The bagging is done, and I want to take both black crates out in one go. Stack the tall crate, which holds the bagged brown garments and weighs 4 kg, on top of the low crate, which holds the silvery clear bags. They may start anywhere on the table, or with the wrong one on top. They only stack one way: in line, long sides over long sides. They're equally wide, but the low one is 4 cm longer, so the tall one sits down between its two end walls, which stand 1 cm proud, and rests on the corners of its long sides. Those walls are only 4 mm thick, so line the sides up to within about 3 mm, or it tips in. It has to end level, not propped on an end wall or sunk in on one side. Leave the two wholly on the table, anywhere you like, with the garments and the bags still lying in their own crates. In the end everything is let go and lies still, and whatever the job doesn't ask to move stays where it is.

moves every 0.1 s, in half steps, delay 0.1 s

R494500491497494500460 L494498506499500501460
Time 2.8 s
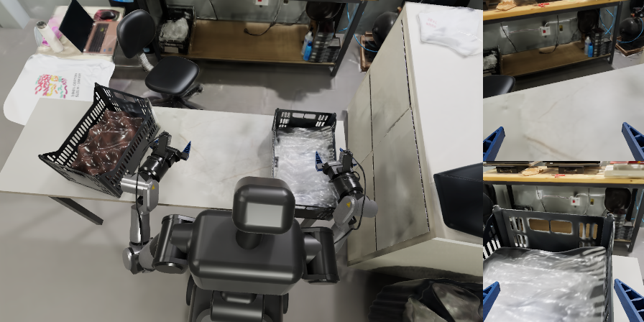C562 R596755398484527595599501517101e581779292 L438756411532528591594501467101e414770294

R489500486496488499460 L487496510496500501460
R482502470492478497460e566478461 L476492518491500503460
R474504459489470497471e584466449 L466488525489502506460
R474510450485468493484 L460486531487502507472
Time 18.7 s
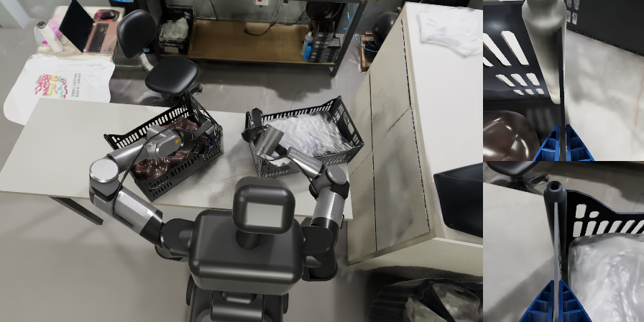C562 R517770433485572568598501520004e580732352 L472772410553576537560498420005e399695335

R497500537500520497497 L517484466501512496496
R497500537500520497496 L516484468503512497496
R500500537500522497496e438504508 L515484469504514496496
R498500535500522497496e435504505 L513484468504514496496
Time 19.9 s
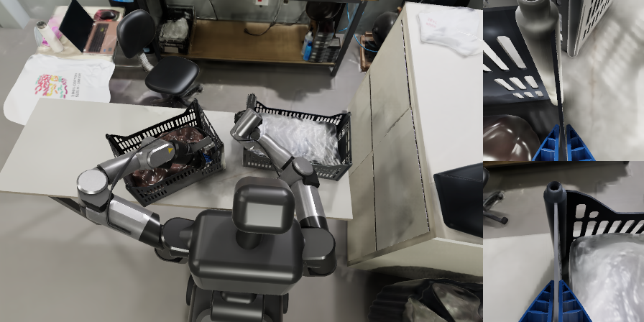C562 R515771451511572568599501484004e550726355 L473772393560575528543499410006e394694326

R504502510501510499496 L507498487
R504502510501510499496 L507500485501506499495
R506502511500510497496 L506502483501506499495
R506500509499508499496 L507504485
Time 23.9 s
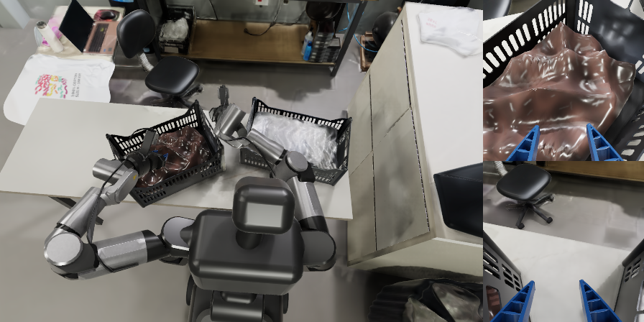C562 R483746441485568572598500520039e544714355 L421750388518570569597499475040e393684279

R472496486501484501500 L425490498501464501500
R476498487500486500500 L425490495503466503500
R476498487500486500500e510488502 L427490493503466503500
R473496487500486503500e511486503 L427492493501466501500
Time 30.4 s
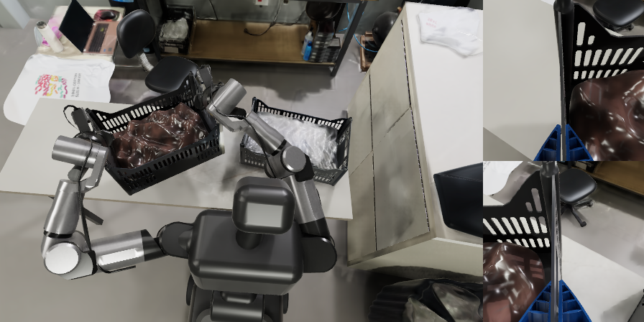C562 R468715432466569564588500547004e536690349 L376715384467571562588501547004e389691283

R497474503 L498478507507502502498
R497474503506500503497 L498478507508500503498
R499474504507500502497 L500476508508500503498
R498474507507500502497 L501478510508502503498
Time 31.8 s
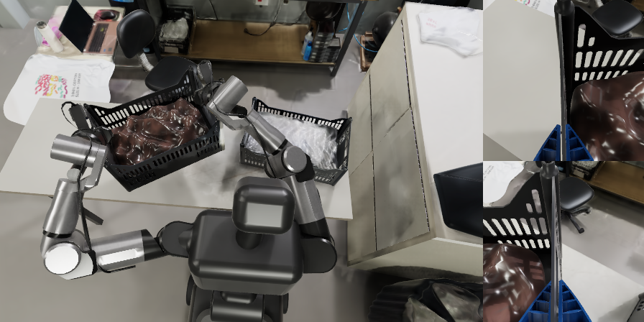C562 R469710433466567566589499546004e537688348 L377710385466569564588501547004e390689284

R545500498499506501497 L539496517500508500497e507480507
R555498496497506500497 L545496520500508500498
R564500497499508499497 L551498523499508499498
R564500497500508500497 L553500523499508499498
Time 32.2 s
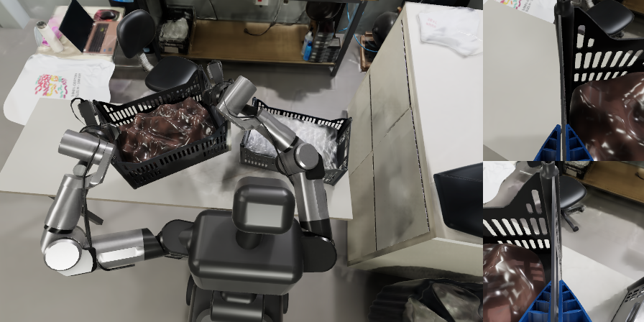C562 R480708432470567568591500541004e548688352 L386709389469568566591500542004e391687287

R562502495500508500497 L552500522500508500498
R564504497499508499497e562492504 L553502523500510500498e505484523
R562504495497508500497e561488499 L553500523499510501498e505484526
R565502495500508500497 L555502525499508501498
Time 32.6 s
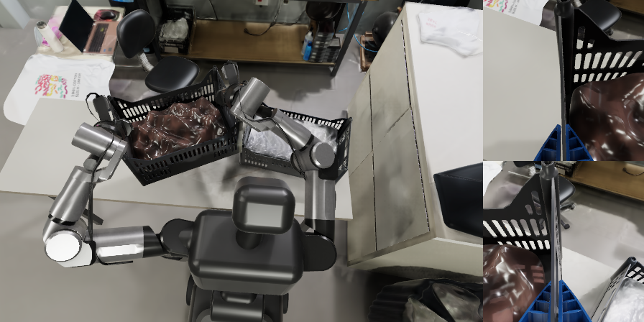C562 R491709431473567569593500537004e559688353 L395709393473569567593500537004e391685292

R567500497500508500497 L556500526500510500498
R564504494499508499497 L553504523499510499498
R561504494499508501497 L553502523499508499498
R562500495499508501497e554488487 L555498525500508500498
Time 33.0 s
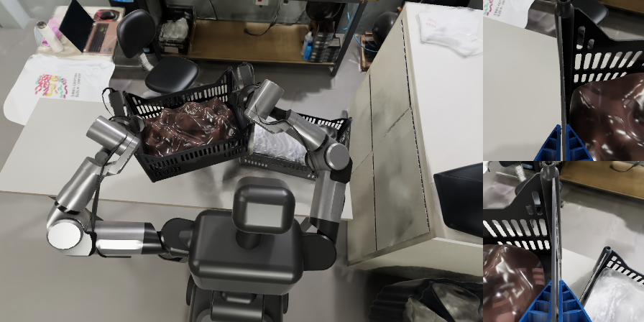C562 R504709431477567570595499531004e570687352 L406709398477569569595500532004e391684299

R565500495499508501497e553482482 L556498523500510500498
R565498495500508500497 L556498523501510501498
R564496497501508501497 L556494526501508501498
R564498497500510500497 L556496526500508500498
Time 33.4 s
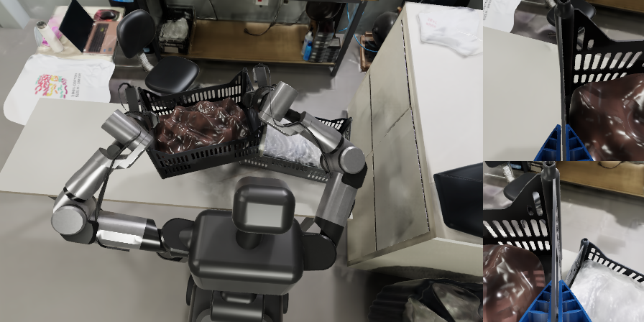C562 R517709430481567571597500526003e580686350 L417709403481569570597500526004e392685309

R562500495500510500497 L555500525500510500498
R561498494499508501497e546486475 L556498523500510500498
R564500494499508501497e546484472 L558496525500508500498
R565498495500510500497 L559496526501508501498
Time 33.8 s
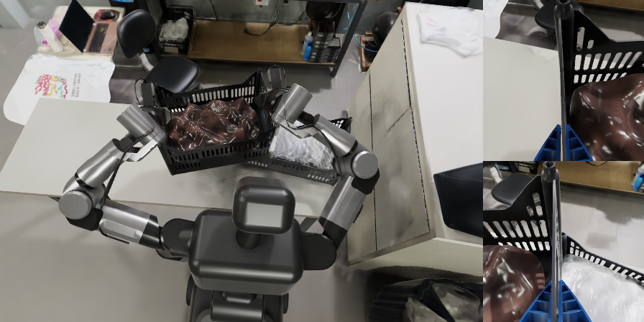C562 R531709428486568572598500519004e590685345 L430709409486570570598501519004e395685320

R564494497501510501497 L558494528503510500498
R562500495499510501497 L558498525500510500498
R564502494499510501497 L559500526500508500498
R564500494500508500497 L561498525500508500498
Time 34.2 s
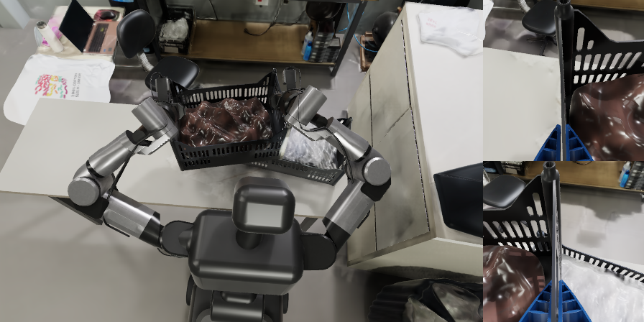C562 R544708427491567573599500513004e598684340 L441709414490569572599500513004e400684329

R562500495500508500497e534492469 L561496525501508501498
R561500494499510501497e531490469 L558498525501508501498
R562498495500510500497 L559496526501510501498e532478524
R559496495501508501497 L558496528500510500498e534476520
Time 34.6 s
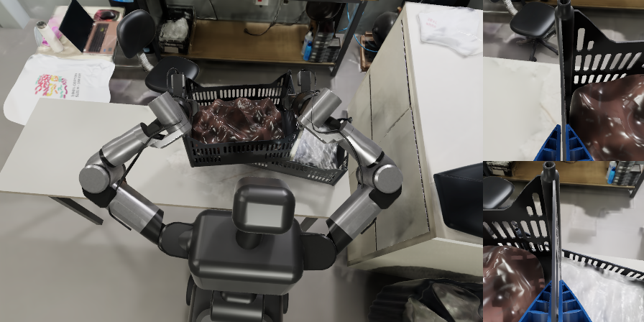C562 R555708426495567574600500508004e604683335 L452709418494569572600501508004e406683336

R559498495499508501497 L558496525500508500498
R559500495499508501497 L559498523500508500498
R559498495500510500497 L559496526501508501498
R559498495501510501497 L559496526501508501498
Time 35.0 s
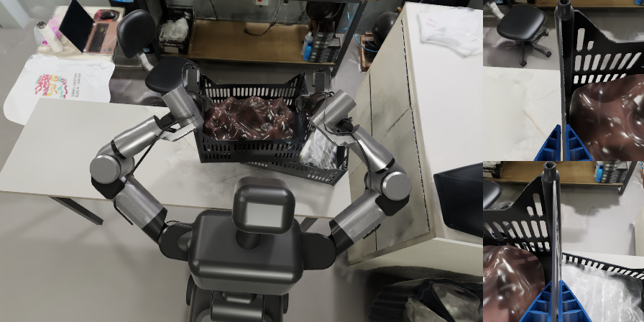C562 R569708425499567574600500501004e610684330 L465709424499569572600500501004e414680342

R557500495500508503497 L558496525501508501498
R557500495499508501497 L558498525500508500498e541486519
R557498495500508500497e516494473 L558496525500508500498e541484516
R557496495501508501497e516494473 L558494525501508501498
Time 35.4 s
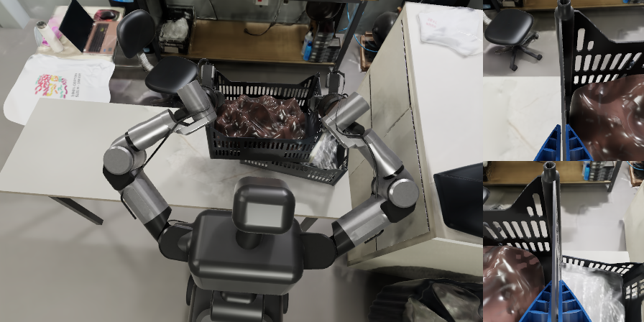C562 R579708424503568574600500496004e613685326 L476709428502569572600501496004e421679347

R557498495500508500497 L559496523503508500498
R555498496500508500497 L558498525503508500498
R552502496500508503497 L556498526501508501498
R554504495500510503497 L558498525501508501498
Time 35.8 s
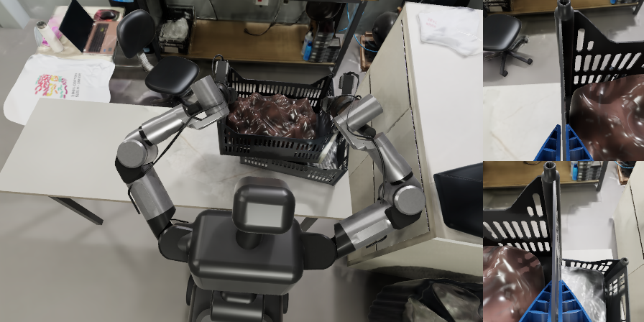C562 R591708423508567574600499490004e616684321 L488709433507569572600500490004e430678351

R555504496499508501497 L558500525501508501498
R554504498500508500497 L558500525501508501498
R552506496501508501497 L558500525501508501498
R552506496500508503497 L558500525503508500498
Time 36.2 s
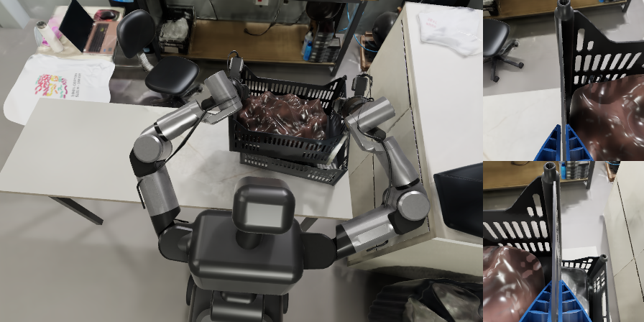C562 R603709421512567573599500484003e619685317 L501710439511569571599501484004e442679355

R551504498499508501497 L556502523501506499498
R542506498500508503497 L548500520501506501498
R530506499 L534496515
R523504500501504501497 L528496512501504501498
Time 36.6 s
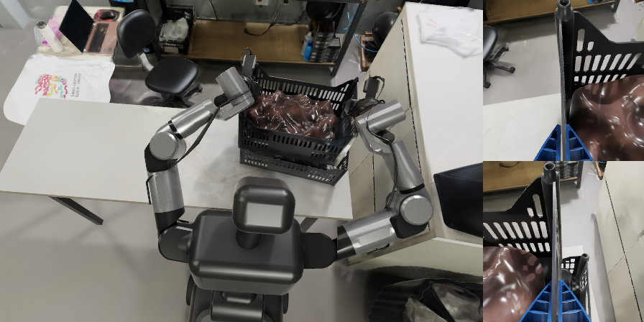C562 R613710420515568572598500479004e621686314 L511711442515569571598501479004e451681357

R520502500 L524498510
R517502500500502500497 L521498510
R514500500 L518496507501502499498
R508500503 L511496506
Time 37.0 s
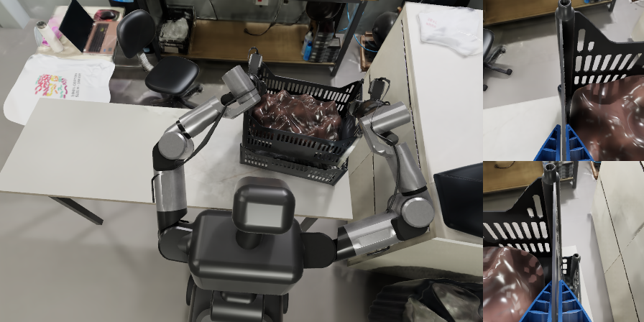C562 R616711420517567572597500477003e622686313 L515711444516569570597501478004e456681358

R507502502500502503497 L508494506
R507502502 L510496507501502501498
R508502500 L511494506
R508500500500502500497 L511494506
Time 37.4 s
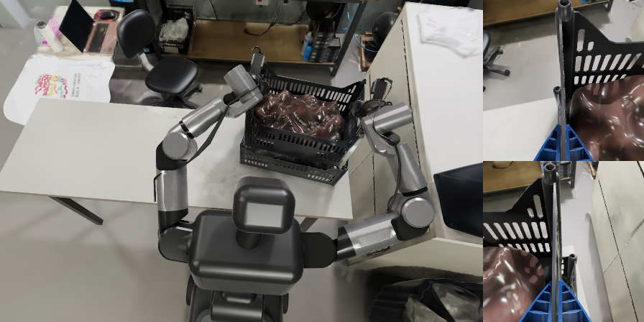C562 R618711420518568572597500476003e622687312 L518712445517570570597501476004e458682358

R504500501 L507494504
L503494503
L499494501
L499492501
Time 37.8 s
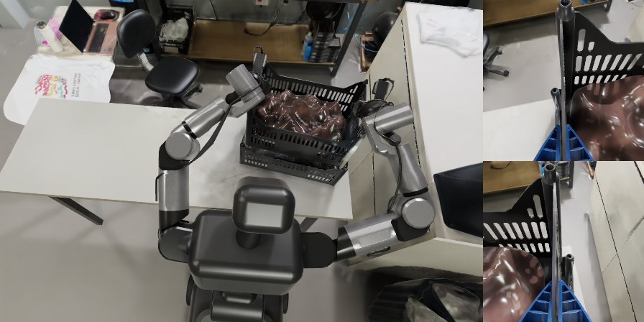C562 R619711420518568571597500475004e622687312 L519712445517570570597500476004e460682358

L499492501
L499492501
L500494500
L500494500
L500496500
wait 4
L500496500
L500496500
L500496500
R500502503 L500498503
R500504506 L500500506
R500504511 L503500511
R501506513 L503502514
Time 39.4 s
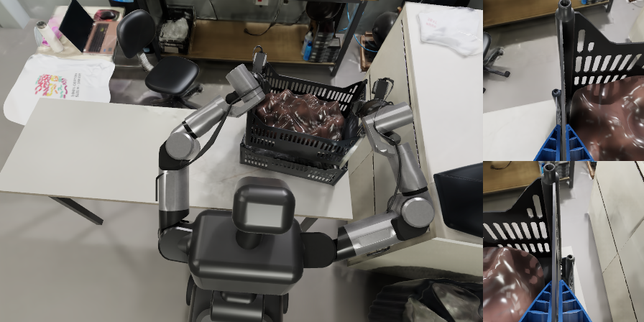C562 R619711421518568571597500475004e622687313 L519712446516569570597501476004e460682358

R501510510 L501508510
R500514506 L501514504
R499518501 L501516501
R499518499 L499516501
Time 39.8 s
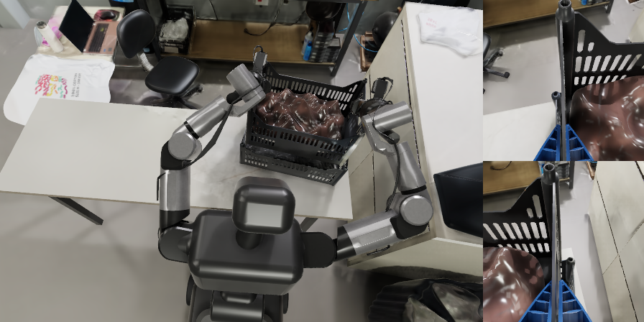C562 R620713422518567572597500475004e621687314 L519713447516569570597501476004e461683358

R497512500 L499510501
R499510501 L500510503
R499512501 L500510503
R500510500 L501510501
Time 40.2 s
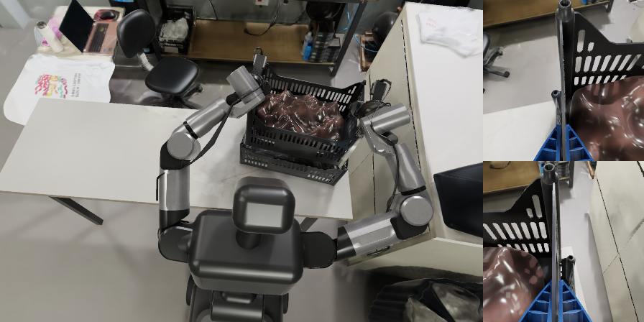C562 R620715422518567572597500475004e622688313 L519715447516569570597501476004e460684358

R499506499 L500506500e493510507
Le494510506
hold
hold
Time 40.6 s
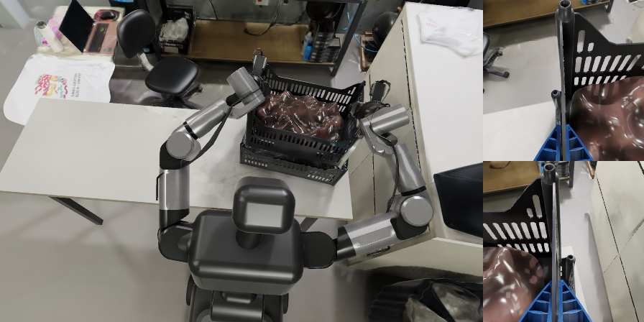C562 R620716422518567572597500475004e622688313 L519716448517569571597501476004e460685359

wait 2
R499504499 L500506500
R499506499 L500510500501502499498
R497510500 L497514500
R497514500 L497516500
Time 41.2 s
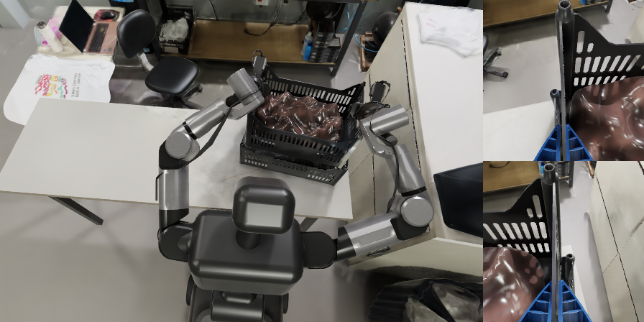C562 R620717422518568571597500475004e622688312 L519717447517569571597500476004e459686359

R499514496503500500497 L499512496503500500498
R500510492504500499497 L499510493504500499498
R497508491504500499497 L499508493
R497510494 L499512496503502500498
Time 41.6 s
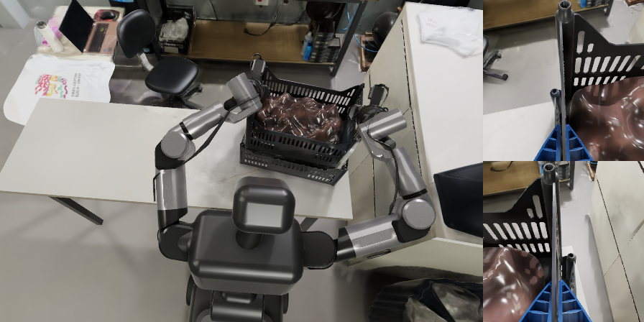C562 R619718421519566573597500475004e623688310 L519719446518567572597500476004e455686360

R500514497 L499516496
R500514497 L500514497
R500512497 L500514497
R500512497 L500514497
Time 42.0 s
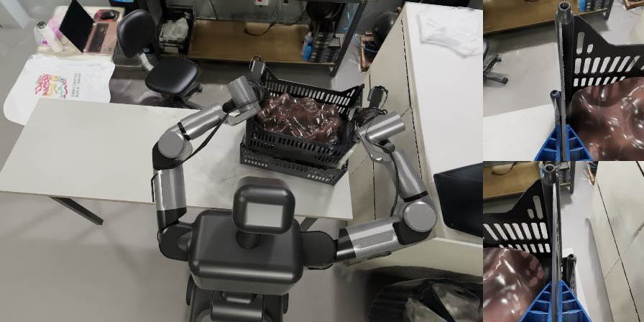C562 R619719421519564574597500476003e624689309 L519719446518565574597500476004e453687360

R500512497 L500512497
R500512497 L500512497
R500512497 L500514497
R500510497 L499512499
R501510499 L499512499
R501508499 L499510499
R501508499 L499510499
R499508499 L499510499
R499508499 L499508499
R501508499 L500508500
R501508499 L500508500
R501508499 L499508499
R501508499 L499508499
R501508499 L499508499
R501508499 L499508499
R501508499 L499508499
R501506499500500500537 L499506499500498500538
R501506499500500500537 L499506499500498500538
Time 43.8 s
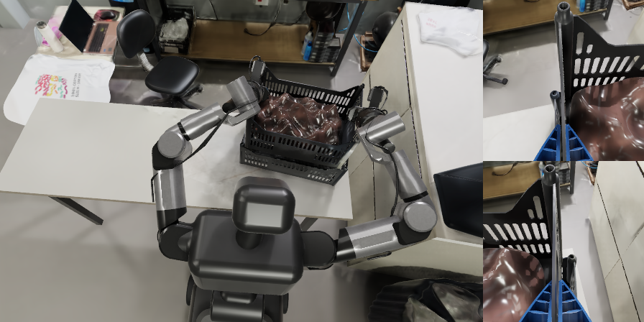C562 R619719421518564575597501476008e624689309 L519719446519565574597500475008e453687360

R504496496499502499528 L494494500499498501528
R506482494499502499508 L490480504499498501508
R502456493 L493454496
R502438490 L493436490
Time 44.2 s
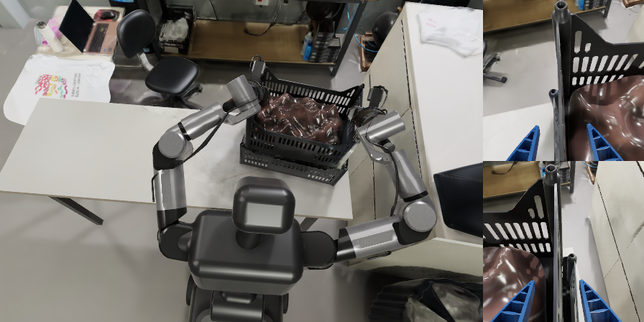C562 R619716420519565574597500476039e624688309 L519717445519566572597500475040e453685359

R503432480503500500540 L486432480501498499540
R503438469503500500540 L478436471501498499540
R505452459501502501540 L474450464503498500540
R505466459500502500529 L475464463503498500528
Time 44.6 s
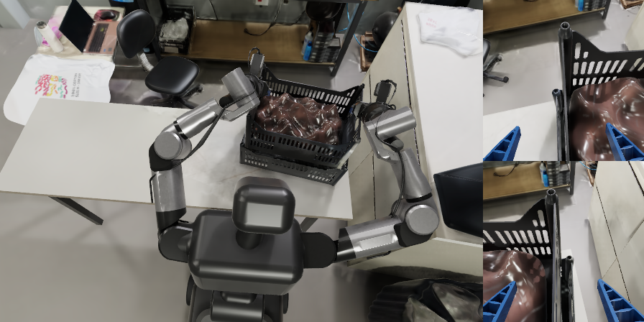C562 R619706415518565574597500476077e623686308 L517707441519566573597500475079e452681357

R502476465501500499516 L479478467500498500516
R503486480501500499506 L486484483500498500505
R504492482 L486488486
R503494480 L486492483
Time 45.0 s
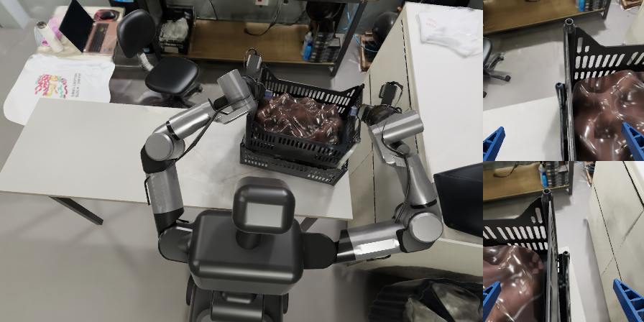C562 R619703410519564574597500476099e624686304 L514703435519566573597500475101e447678356

R502492479 L486490483
R502494482 L489492486
R503496486 L489492489
R503496486 L489492489
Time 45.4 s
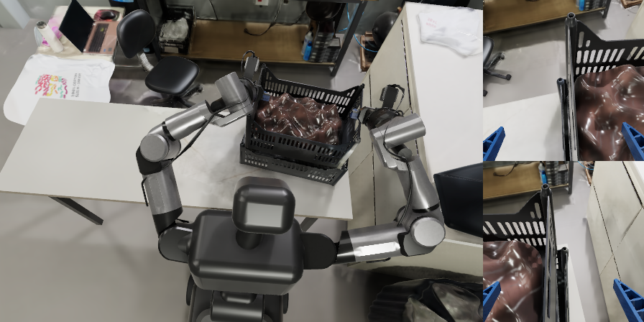C562 R619702406519564574597500476100e625686301 L512703432519566573597500475101e445678355

R503496486 L487492490
R503494486 L487492490
R503496489 L490492493
R503496494 L494494497
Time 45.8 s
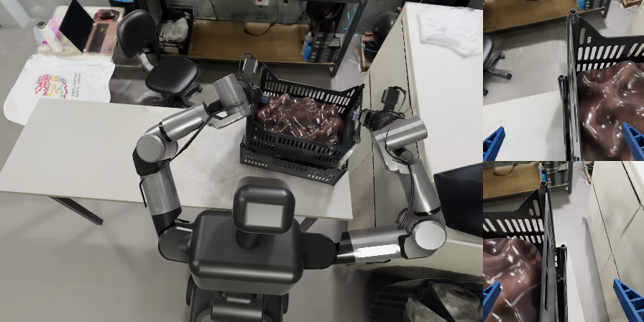C562 R619701404519564574597500476100e625686299 L511702430519566573597500475101e443677354

R503498497 L496494499
R503498497 L494496500
L494496500
L496494501
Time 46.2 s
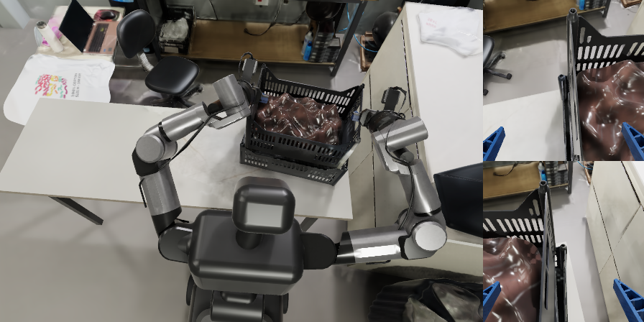C562 R620701404519564574597500476100e625686299 L510702430519566573597500475101e442677354

L497496500
hold
hold
hold
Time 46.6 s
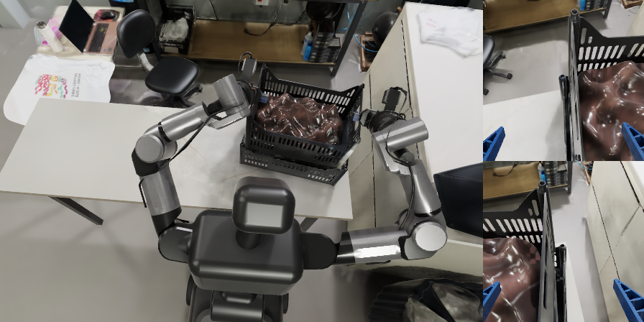C562 R620701404519564574597500475100e625686299 L510702430518566573597500475101e442677354

hold
hold
hold
hold
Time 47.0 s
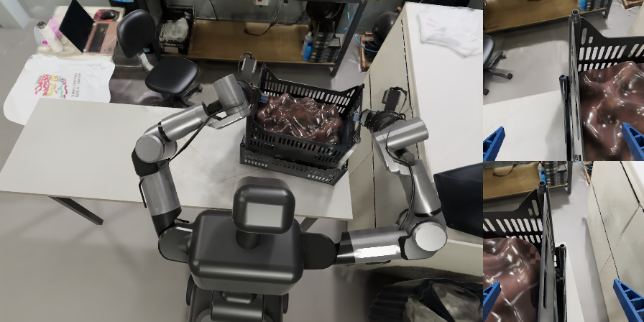C562 R620701404519564574597500475100e625686299 L510702430518566573597500476101e442677354

hold
hold
hold
hold
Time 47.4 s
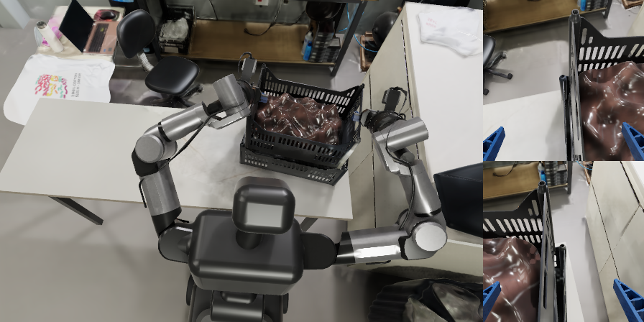C562 R620701404519564574597500475100e625686299 L510702430518566573597500476101e442677354

hold
hold
hold
